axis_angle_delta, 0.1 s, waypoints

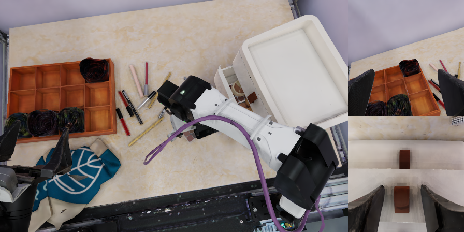R 296 -170 116, 5 -45 -89, 99 16 -3, 51. L 276 263 318, 94 -30 13, -29 -95 -15, 89. Camera 157 6 764, 23 -4 -97, -16 -99 0

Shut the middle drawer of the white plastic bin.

right position: 0.7 -4.0 0.8; rotation: -0.77 -0.36 0.52 3.9; gripper: 5.2
left position: 0.0 0.0 0.0
